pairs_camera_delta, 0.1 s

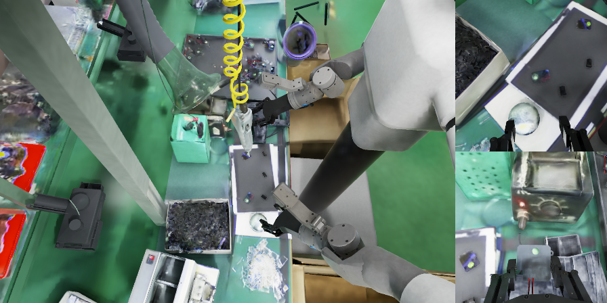R 88 -112 975, -75 30 59, 0 -89 46, 41. L 119 174 819, -48 -8 87, 70 -63 33, 53. Camera 893, 0 -46 -89

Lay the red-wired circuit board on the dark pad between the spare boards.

R: position x=-6 y=+33 z=-13 rotation rx=+0.2 ry=-4.8 rz=-7.1 grip=-41 | L: position x=+1 y=-1 z=+0 rotation rx=+0.1 ry=+0.1 rz=+0.0 grip=+1
